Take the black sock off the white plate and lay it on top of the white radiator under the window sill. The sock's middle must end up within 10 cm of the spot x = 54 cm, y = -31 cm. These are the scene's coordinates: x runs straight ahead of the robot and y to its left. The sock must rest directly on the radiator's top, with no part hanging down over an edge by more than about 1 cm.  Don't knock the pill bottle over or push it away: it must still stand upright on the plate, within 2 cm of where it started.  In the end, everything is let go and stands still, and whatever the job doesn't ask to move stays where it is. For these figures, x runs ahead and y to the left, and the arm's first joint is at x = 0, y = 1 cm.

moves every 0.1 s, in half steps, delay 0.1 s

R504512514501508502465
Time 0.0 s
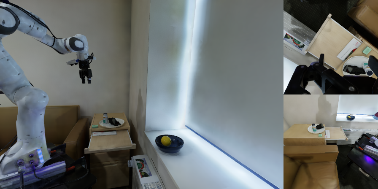C509 R394522515509600499426507567085e342451405

R506526530503518501465
R512548555505532502468
R517564577506544504477
R521584597509556505485
R526594613509564507494
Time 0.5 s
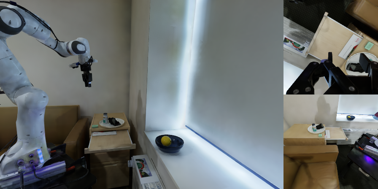C509 R395528521508600500437505577053e345450410

R528598623510570509500
R528598629511572511500
R530598633511574511500
R532598634510574509500
R535598635509572507500
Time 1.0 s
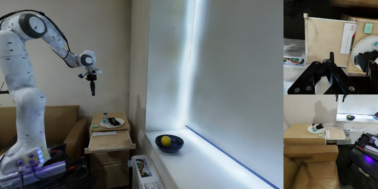C509 R399547541504600504474498597050e356449429

R535598635509572507500
R534594633510572509500
R535590629510574509500
R531582619510574509500
R525574611511572506500
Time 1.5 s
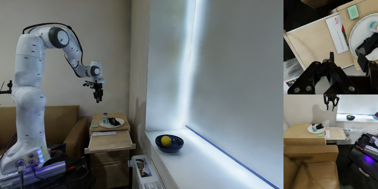C509 R404565561502600508519492598050e372455449

R525574611511568506500
R526574613510566504500
R532586628509560505500
R537598640508556503500
R537598639508552503500
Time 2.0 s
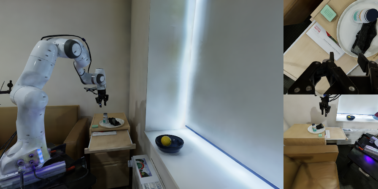C509 R407580578502599512557489582050e381465465

R536594632507548501500
R532576612507542501500
R530556598506536500500
R525530570506524498500
R519512546504516498500
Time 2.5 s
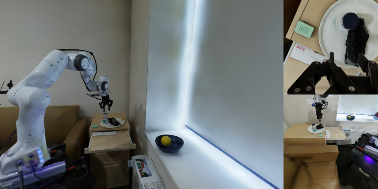C509 R411595596503599515576488564050e386481480

R513502527501508497500
R511496515501506497500
R508494510
R507496506
R506498504
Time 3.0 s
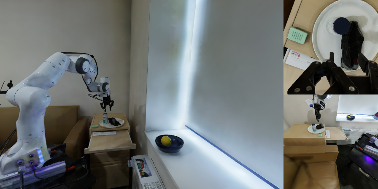C509 R412596600503599517579487560050e386485483

R504502500
hold
hold
hold
hold
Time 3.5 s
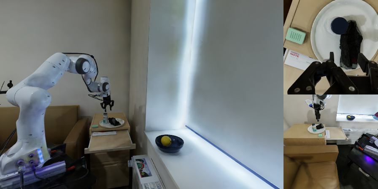C509 R413596601505599516579487560050e386486484

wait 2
R505526511500504500500
R511552521500508500500
R515574531500512500500
R514592533500510500500
R513598536502506499500
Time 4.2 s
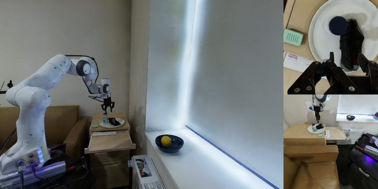C509 R414602602505599515581487557050e386490486

R513592536
R511566532
R511554532506502500500
R510544528506502500500
R509540527506500500500
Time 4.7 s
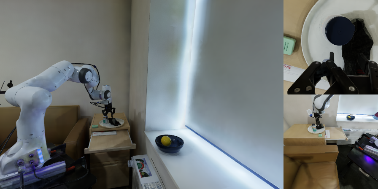C509 R415617604505599513583489555050e387502492

R507536523506500500500
R505532522506500500500
R506528519506500500500
R506524519506500500500
R506522519506500500500
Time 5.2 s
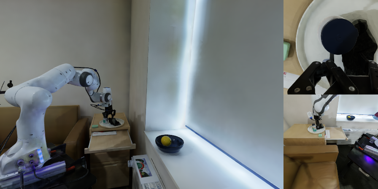C509 R416623606505599512583489555050e387508494

R505522517506500500500
R505520517506500500500
R504514516506500500500
R504508514506498500500
R504504514506498500500
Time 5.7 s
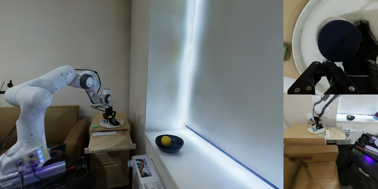C509 R416626607505599512583489555050e387511495

R503502512506498500500
R503502512506498500500
R501502508
R500502504
hold
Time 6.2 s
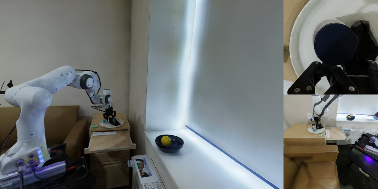C509 R417626608506599515583487555050e387512495

hold
hold
hold
hold
hold
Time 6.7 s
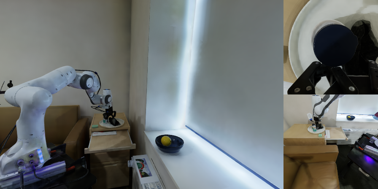C509 R417627609506599515582487555050e387512495

hold
hold
R499500498500502500460
R499500498500502500460
R499500498500502500460
R497500499501502502462
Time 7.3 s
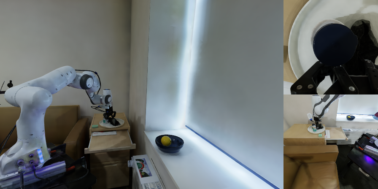C509 R417627609506599515582486555034e387512495

R497500499501502502471
R498500496500502500478
R498500496500500500481
R498500496500500500482
R498498496500500500482
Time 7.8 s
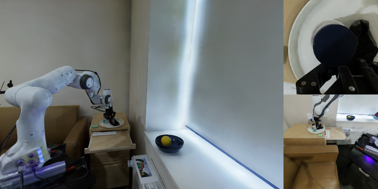C509 R417627609506599516582486555018e387512495

R498498496
R498498496
R498498496
R498498496
R500486496
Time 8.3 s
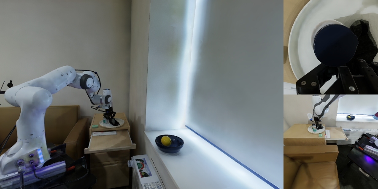C509 R417627609506599516582486555018e387511495

R502472495
R504452494
R506432493
R511412491
R518398486
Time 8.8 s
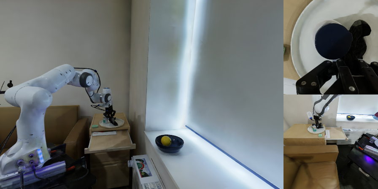C509 R417622609506598517582485555018e387508494

R525398483
R533404480
R533422480494498502490
R532438482494498502490
R521462487495496504490
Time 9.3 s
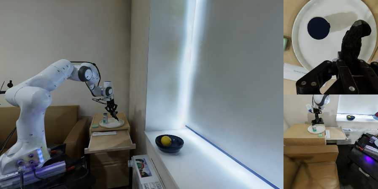C509 R422605608507598517583484553018e387498490

R510480492495496504490
R501490493495496504490
R498494496497496503490
R497492497497496503490
R499492498
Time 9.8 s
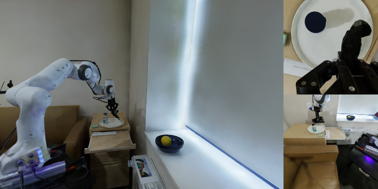C509 R424603606507598516583485553018e388497489

R499492498
R501492502
R500494504
R500496506
R500500506
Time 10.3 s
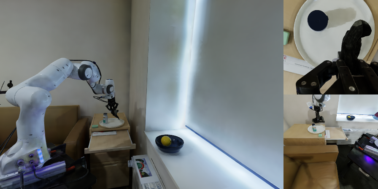C509 R424602606505599515583487555018e388496489

R502502506
R502504504
R502504504
R502504504
R511506489
R521508472501502497490
R536512446
R547512420501504497490
